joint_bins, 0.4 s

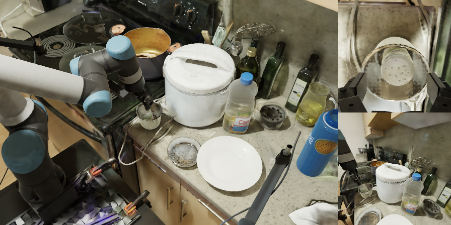R joints -212 -101 135 -134 -83 149, 414 -66 105, 21 0 -98, 0 100 0, 61. Camera -101 -677 925, 49 45 -74, 68 -74 0

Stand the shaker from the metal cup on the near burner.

130 145 134 104 127 138 184
